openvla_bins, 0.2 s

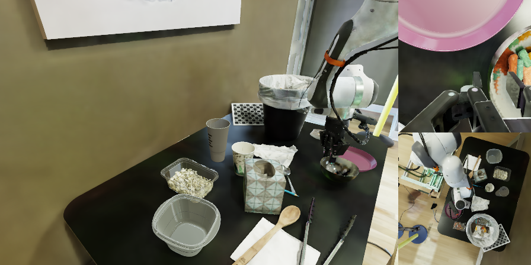R 508 98 847, 4 93 37, 7 36 -93, 34. Camera 553, -3 -89 -46

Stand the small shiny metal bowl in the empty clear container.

128 128 128 127 129 128 0
